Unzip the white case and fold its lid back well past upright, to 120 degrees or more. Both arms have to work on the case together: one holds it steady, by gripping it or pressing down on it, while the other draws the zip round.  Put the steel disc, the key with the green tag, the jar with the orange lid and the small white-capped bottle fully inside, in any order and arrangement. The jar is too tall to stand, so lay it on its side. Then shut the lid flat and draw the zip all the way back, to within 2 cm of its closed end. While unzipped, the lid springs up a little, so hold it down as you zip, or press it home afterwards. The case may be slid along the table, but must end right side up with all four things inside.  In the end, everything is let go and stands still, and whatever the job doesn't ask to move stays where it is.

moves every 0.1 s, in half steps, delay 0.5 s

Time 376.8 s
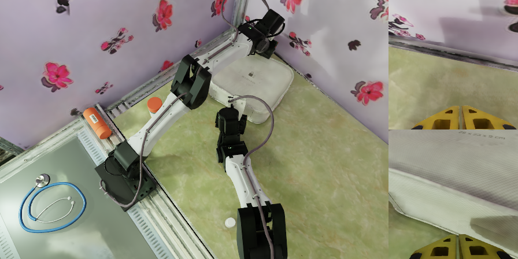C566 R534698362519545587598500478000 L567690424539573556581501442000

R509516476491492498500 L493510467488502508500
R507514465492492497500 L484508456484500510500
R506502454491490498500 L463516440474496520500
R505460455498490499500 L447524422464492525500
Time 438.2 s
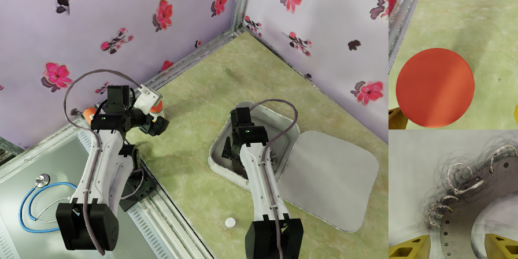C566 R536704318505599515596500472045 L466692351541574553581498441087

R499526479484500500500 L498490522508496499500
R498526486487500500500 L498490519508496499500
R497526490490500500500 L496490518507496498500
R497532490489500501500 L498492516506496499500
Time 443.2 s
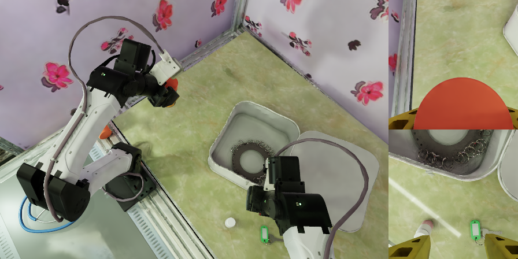C566 R548676269501598522599502486045 L485662354546581536551509415051

R504518508507490498500 L633488483537570553490
R503514510503492500500 L639488483543566555490
R502514507500494500500 L640490481545564556490
R502516501 L623522483546560562490
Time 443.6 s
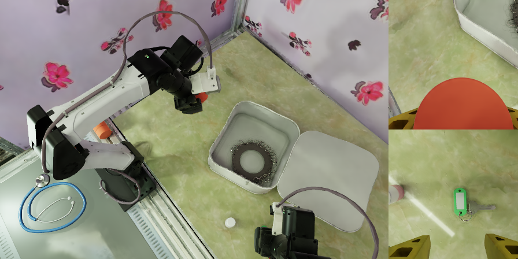C566 R552686253502596527600501491045 L507663347539590521506520402051

R502516501 L605554486545556569490
R502516501 L548606497538542571490
R500514500 L503640505534532570490
R500512500 L467636512525522558490
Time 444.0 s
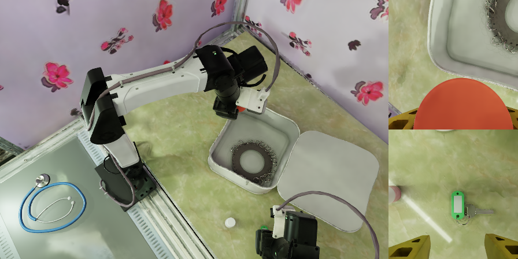C566 R552686254502595530600500493045 L536663341527594523462532413051

R500510497 L466618517522516546490
R500506497 L479586517519510528490
L492564517516506515490
L496540512514506508490
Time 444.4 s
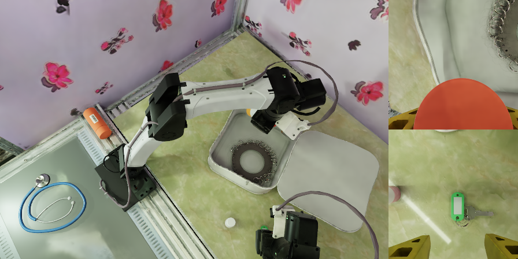C566 R553687254501595531600500495045 L555679337508594532433529431051

L497526510514504508490
L494516508512504507490
L491516505511502509490
L489516504510502510490
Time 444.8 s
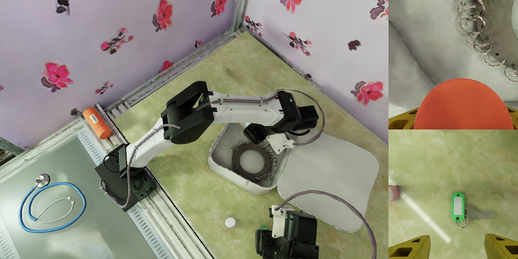C566 R553688254501596530600501495045 L550696339494593535426519436051

L488516503507502511490
L488516503507502511490
L488516503507502511490
L489514501507502511490
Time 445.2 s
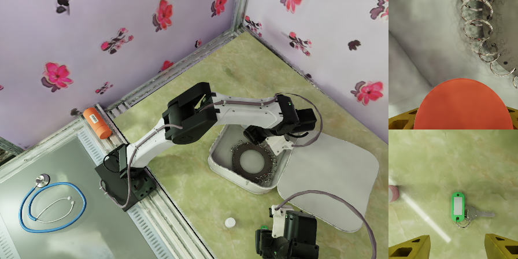C566 R553688254501596529600501495045 L551697339495593538425521437051

L490512500505502509490
L490512500502500507490
L489510501
L490508500
